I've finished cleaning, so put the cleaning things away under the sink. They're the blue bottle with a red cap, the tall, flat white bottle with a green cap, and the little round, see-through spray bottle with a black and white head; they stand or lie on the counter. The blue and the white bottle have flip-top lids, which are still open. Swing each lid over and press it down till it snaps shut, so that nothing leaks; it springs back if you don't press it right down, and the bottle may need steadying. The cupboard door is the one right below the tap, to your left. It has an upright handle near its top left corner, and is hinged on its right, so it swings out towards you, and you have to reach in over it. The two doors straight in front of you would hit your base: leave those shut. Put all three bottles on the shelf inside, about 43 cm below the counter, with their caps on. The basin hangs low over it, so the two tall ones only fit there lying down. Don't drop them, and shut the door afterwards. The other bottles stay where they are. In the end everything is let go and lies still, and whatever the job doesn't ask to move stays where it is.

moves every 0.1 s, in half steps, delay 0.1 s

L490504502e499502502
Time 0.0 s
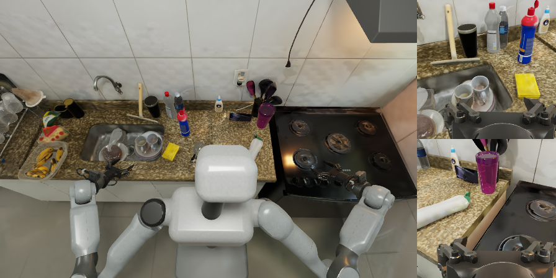C560 R642765364461558571589502546090e617740239 L387762370530558576593502463090e388730231

L464514505501494498500e497504505
L427530509500486496500e494510508
L392548507501480494500e491514514
L366568501501476494500e487518518
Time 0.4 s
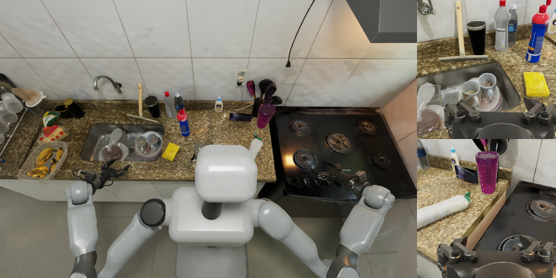C560 R642765364461558571589502546090e617740239 L377766371526557578595500468090e387731232

L347592490497474492500e485520522
L335610478495472493500e482520527
L331628460491468496500e482520527
L337638443487468498500e484520528
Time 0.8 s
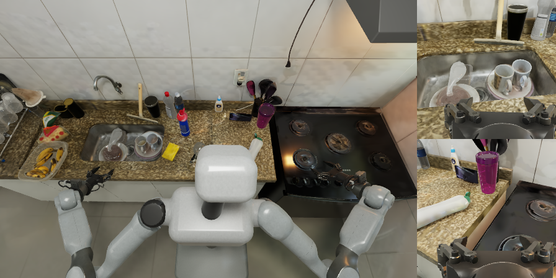C560 R642765364461558571589502546090e617740239 L347785369514557581599496486090e384735237

L349642426485472499500e483520530
L363638416485474499500e483518530
L379628406484476501500e485514526
L399612406483480503500e489512523
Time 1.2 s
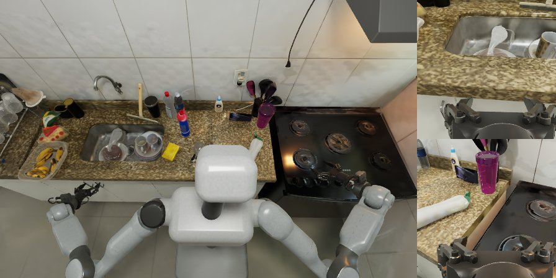C560 R642765364461558571589502546090e617740239 L318812354499564576600496505090e381738243

L419590416485484504500e490510520
L442564436489488504500e493506514
L466538459492492503500e496504507
L487514485e498502504
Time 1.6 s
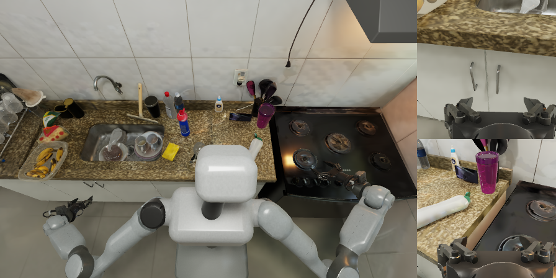C560 R642765364461558571589502546090e617740239 L303828339490571570599499515090e379740246

L496502498
hold
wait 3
L503506504e500504504
L509524513502500496500e497512512
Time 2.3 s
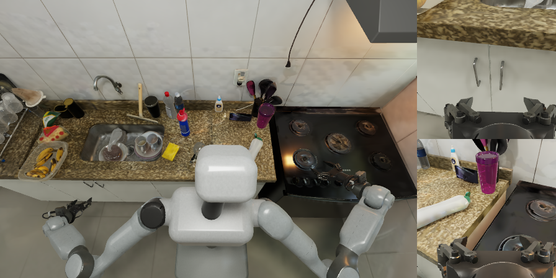C560 R642765364461558571589502546090e617740239 L302829338489572569599500516090e379741247

L517544528504500493500e492522525
L523560540504500491500e490530539
L526570551504500491500e487534549
L526576557503500490500e484534559
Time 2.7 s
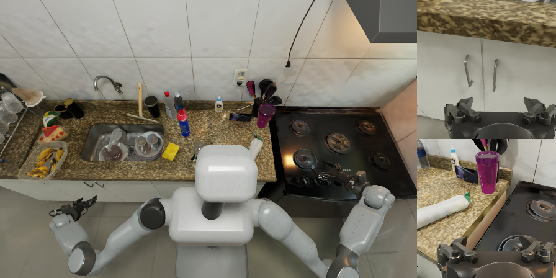C560 R642765364461558571589502546090e617740239 L306838345493570571599495516090e377745253

L523574562502502492500e483532567
L513564564e483528572
L503554562502500501500e485522573
L491540560e485514573
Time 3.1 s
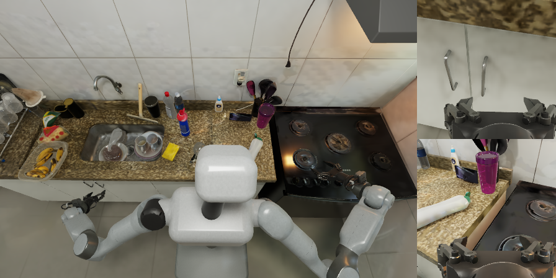C560 R642765364461558571589502546090e617740239 L310852359496569572598490514090e374751266

L479526552499502506500e486508571
L467512544500500509500e485502562
L464502538500498509500e487498554
L464496527497500510500e490496544
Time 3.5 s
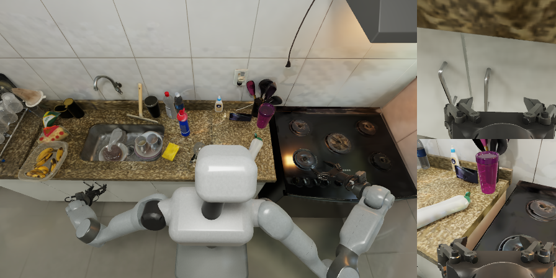C560 R642765364461558571589502546090e617740239 L306856369494568573599495514090e371752279

L468492520498500508500e493496532
L479494512e497496521
L492498503e498498508
hold
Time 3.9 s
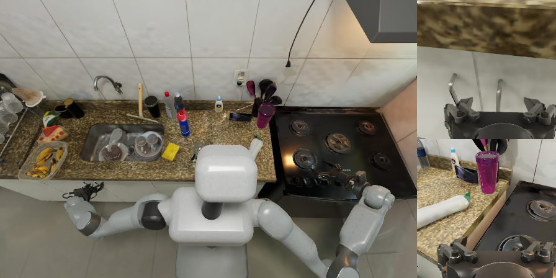C560 R642765364461558571589502546090e617740239 L300855373490569572599499514090e370752285

hold
hold
hold
R500500500500500500460 L500500504502500501460
R500500500500500500460 L500500509502500501460
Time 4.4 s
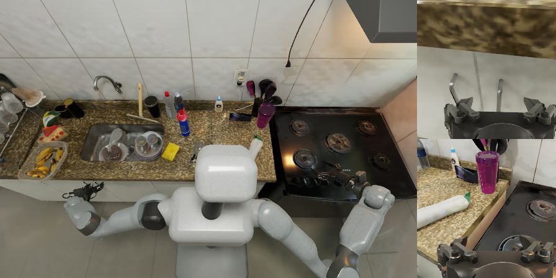C560 R642765364461558571589502546085e617740239 L300855373490569572599499514084e369752286

R500500500500500500460e504464487 L500502509500500500460
R500500500500500500460e504464487 L501504503500500500460
R501506494496500498460 L501504498500500500460
R500498500500500500465 L501504498498500499466
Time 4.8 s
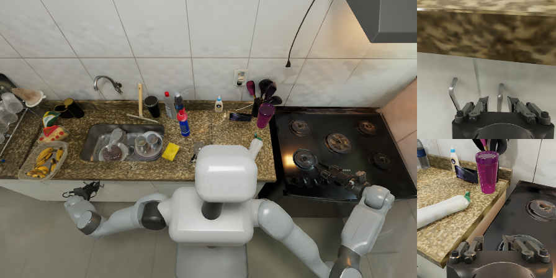C560 R642765364461559571589502546027e617736237 L300855375490568573599500514027e370752286

R498496504502500501481 L501502498498500499482
L499502497500498500492
L498502499500498500492
L498502499500500500492
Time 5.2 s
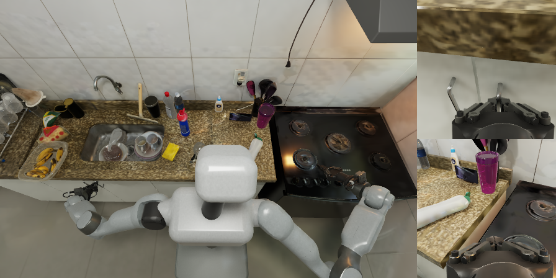C560 R642765364461558571589502546000e617736237 L301855375490568573599499514009e370752286

hold
hold
hold
hold
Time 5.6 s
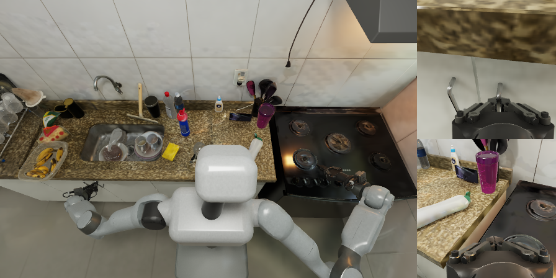C560 R642765364461558571589502546000e617736237 L301855375491568573599499513009e370752286

L498502495e498498495
L498502486e497494488
L501506471496498503492e497490479
L500508458494500504492e495484469
L502510445493500501492e494480466
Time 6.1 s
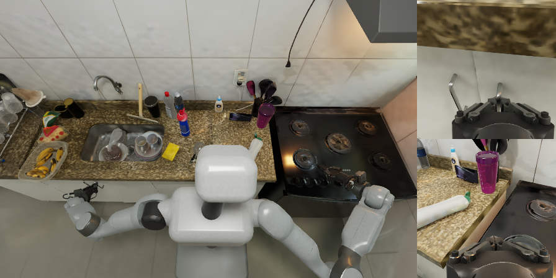C560 R642765364461558571589502546000e617736237 L301855372490568573599500514009e369751283

L505510436492500503493e495474460
L507510426489500504493e493466454
L511510418489502504493e493460454
L513510415488502503492e492456458
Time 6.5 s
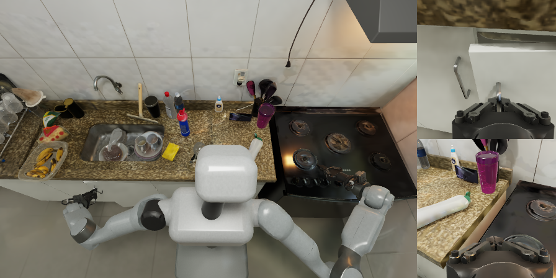C560 R642765364461558571589502546000e617736237 L302855361489571570599502514009e368745276

L516508412488502501492e491448460
L521506410488502501492e492442463
L526504410486500502492e492438467
L530502415485500499492e491434473
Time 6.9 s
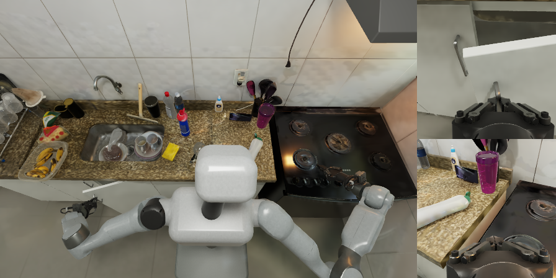C560 R642765364461558571589502546000e617736237 L306856345490575566599503513009e366735268

L535500419486500497492e493436483
L535500424486500497492e492438489
L539500430487500498492e493440496
L541500433487500498492e492442503
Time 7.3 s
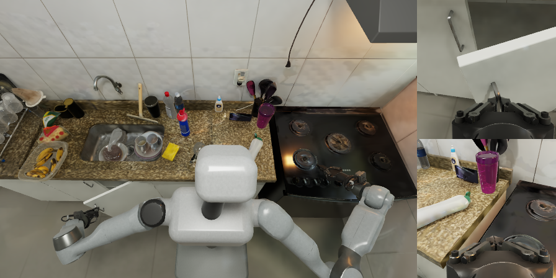C560 R642765364461558571589502546000e617736237 L314856329491581558599502513009e365722264

L542500436487500496492e495446506
L542500441487498494492e496454509
L540500446489498495492e495460511
L536500453490498497492e497466512
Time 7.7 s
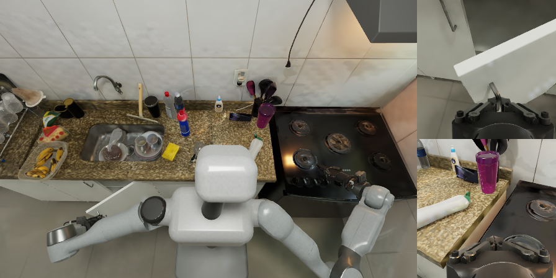C560 R642765364461558571589502546000e617736237 L322856317493586551599500514009e363712266

L530500461492498498492e497474510
L524500469495498497492e498482508
L514500480e500490504
L504500491e499496502
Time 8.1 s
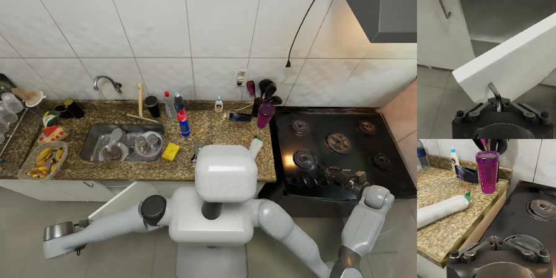C560 R642765364461558571589502546000e617736237 L328856310494588547599499515009e363707268

L500500496
L498500495
L497500496
L497500496
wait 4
L500500496e501500498
L504500493503492504492e504500487
L507502486506482505492e510500469
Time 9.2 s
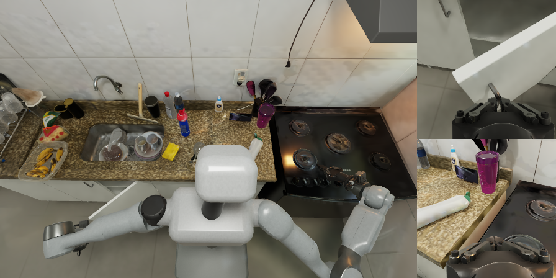C560 R642765364461558571589502546000e617736237 L329856310493588547599499516009e363707267

L515502478510472507493e517502452
L521502475512464508493e524504443
L532502467514456509493e528506434
L543502458513450506493e536510426
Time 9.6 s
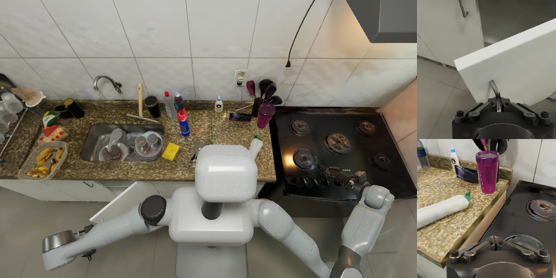C560 R642765364461558571589502546000e617736237 L331856307478583551593503537008e367707258

L557504452512444503493e543516421
L570504447510438503493e549522422
L585506444507434499493e556528423
L602506441505432494493e558532426
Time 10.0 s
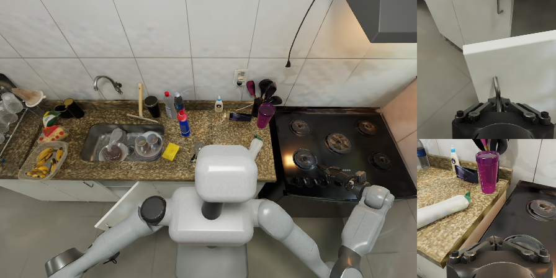C560 R642765364461558571589502546000e617736237 L343856298455577544571501571008e376711242

L618506444503432488493e562536432
L632506449501436485493e563538439
L639506457499440479493e561538448
L641504466498446477492e559538456
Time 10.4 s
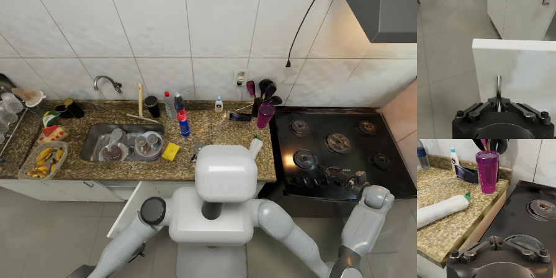C560 R642765364461558571589502546000e617736237 L364856288444580522531496595009e388718229

L633500478497456479492e553536464
L616498485496464480492e544530475
L588496492499472484492e531520482
L554494495500484491492e519510489
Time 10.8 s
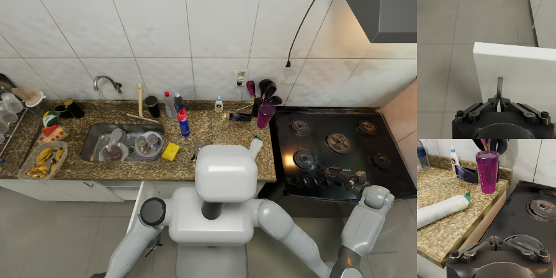C560 R642765364461558571589502546000e617736237 L388856284452587504501495600009e398724222

L521494497500494496492e509502495
L504496497
L497496496
L497496496
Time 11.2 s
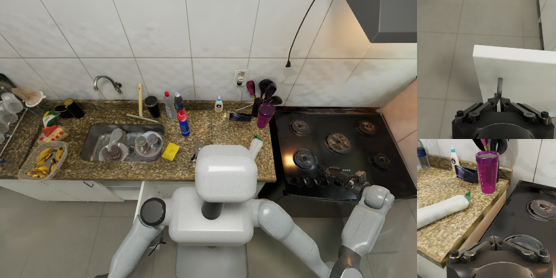C560 R642765364461558571589502546000e617736237 L393856284455589503496495600009e400725221

L497496496
L497496496
L497496496
L499496497
L499496497
L497496496
L497496496
L499496497
L497496496
L497496496
L499496497497498501540
L499496497497498501540
L499496502500500500540
L499496511504500500540
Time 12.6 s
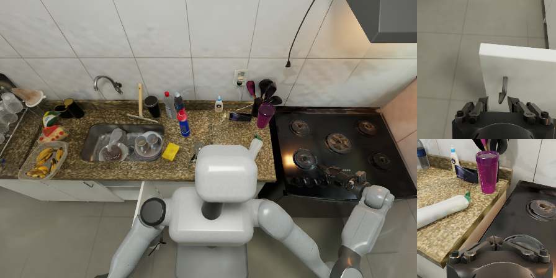C560 R642765364461558571589502546000e617736237 L393856281454589500495497600042e400725221

L500498509502500501540
L501498507500500500528
L501498507502500501513
hold
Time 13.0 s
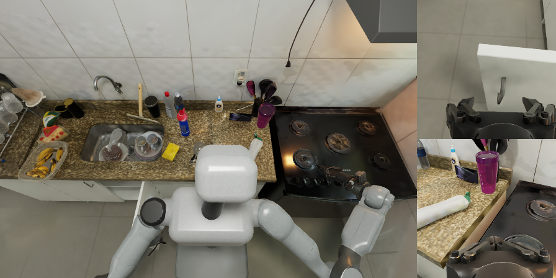C560 R642765364461558571589502546000e617736237 L393855282454589501495497600087e400725221

hold
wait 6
L506502505502502496500e497498501
L525504526506504487500e497496501
L551506550513508478500e497494501
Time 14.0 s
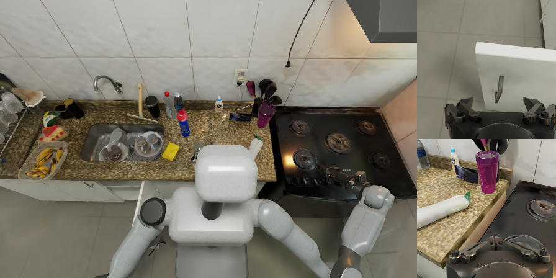C560 R642765364461558571589502546000e617736237 L394856284456590503495495600089e400725221

L575500579522510468500e495492502
L599488599529510459500e495490502
L615466620537510451500e493488501
L626440635544506446500e492486503
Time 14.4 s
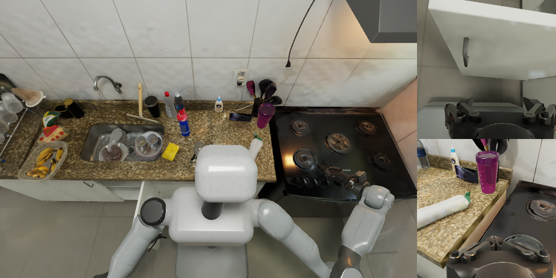C560 R642765364461558571589502546000e617736237 L413854301482596522498478597089e399724221

L628410643550502442500e492486503
L621378644553498441500e492488503
L605356636552494443500e492488503
L582342624550492447500e494490504
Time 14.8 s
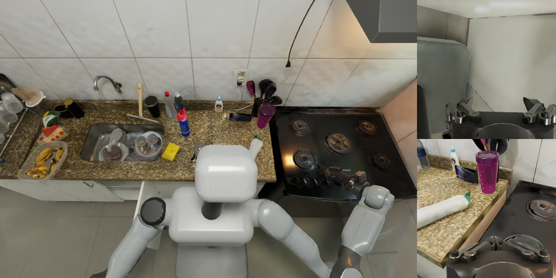C560 R642765364461558571589502546000e617736237 L439833331522580556481447583089e398722221

L557344603545490453500e495490502
L534360581537488460500e495490502
L518392555528490469500e495492502
L507436530518494482500e497496501
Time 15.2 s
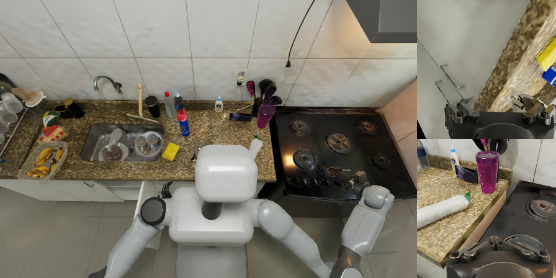C560 R642765364461558571589502546000e617736237 L450803351538549579455435561089e397720222

L502476510505498494500e497498501
L502494501
hold
hold
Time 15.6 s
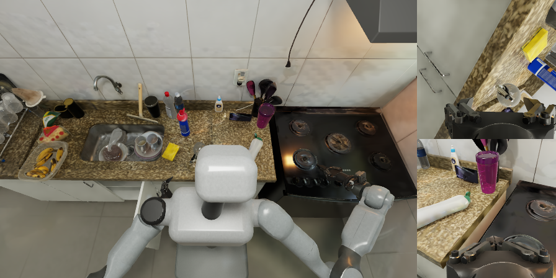C560 R642765364461558571589502546000e617736237 L451797354539542582451434557089e397720222

hold
L499500502502502501500e496502503
L499498511507502504500e496514505
L497496525514504507500e494530508
L499494538520506510500e491546514
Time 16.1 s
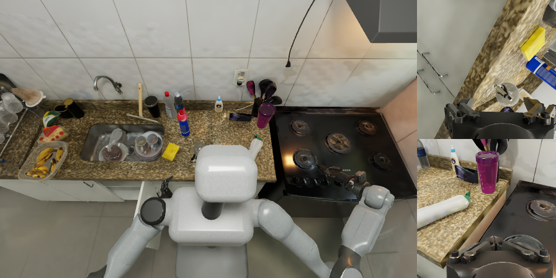C560 R642765364461558571589502546000e617736237 L451797355539540583453431555089e396722223

L500490549526510515500e489558522
L505484558533512518500e486568529
L506478565539512521500e484576537
L512474571542516523500e483582548
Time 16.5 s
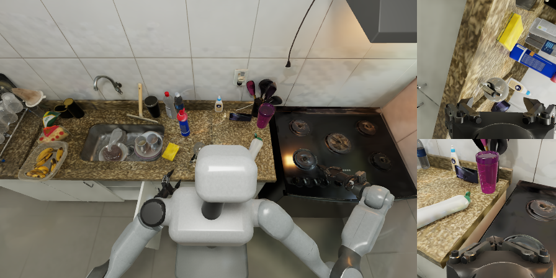C560 R642765364461558571589502546000e617736237 L451794365541527587466416542089e394734228

L519468576546518525500e483588558
L524464578551520527500e482588569
L531460578554522531500e480586582
L535460575555524533500e479578592
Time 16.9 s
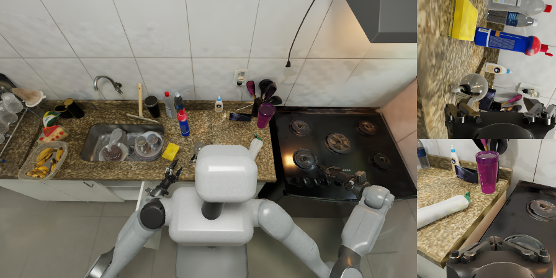C560 R642765364461558571589502546000e617736237 L456786380550504586488401512089e390751240

L539460570556526536500e480570601
L538464568555528538500e479562608
L537468565553528542500e480550615
L531474564554528544500e478536618
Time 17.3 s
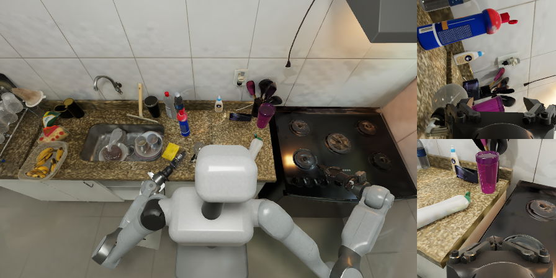C560 R642765364461558571589502546000e617736237 L465778394568487572514405471089e386764261

L525480563551528545500e479524621
L512492566547526550500e480512619
L499496566543524550500e480498615
L485500568538522550500e481486608
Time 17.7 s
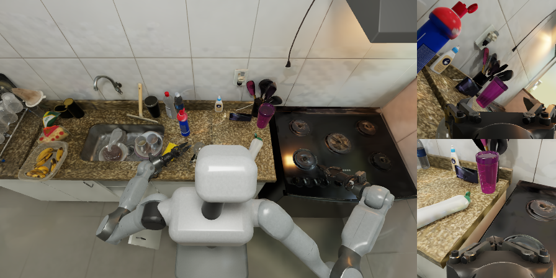C560 R642765364461558571589502546000e617736237 L470775406585491552533432434089e382769285

L468504571535518552500e481476602
L452502575529514550500e482468591
L440498573526510548500e484464583
L430496570520508545500e485460573
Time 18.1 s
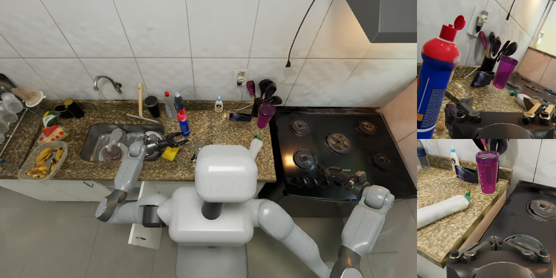C560 R642765364461558571589502546000e617736237 L463776419591514540542465416089e378764304

L425490568516504541500e486458565
L420486563513500537500e487460554
L423484554510500534500e489462541
L431482546508498529500e490466535
